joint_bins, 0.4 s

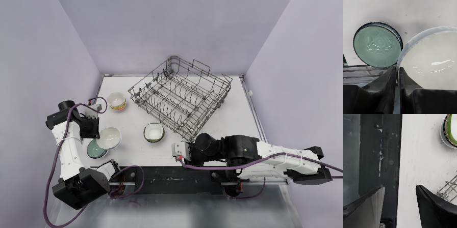R joints 79 57 62 -50 -7 -12, 34 -43 236, 2 72 -69, 100 5 8, 44. L joints 30 63 64 -76 12 31, 162 378 182, 32 -5 -95, -6 -100 3, 4. Camera -111 10 853, 51 0 -86, 0 -100 0

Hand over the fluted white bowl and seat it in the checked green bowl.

128 127 127 128 128 127 133 181 141 127 138 132 144 0
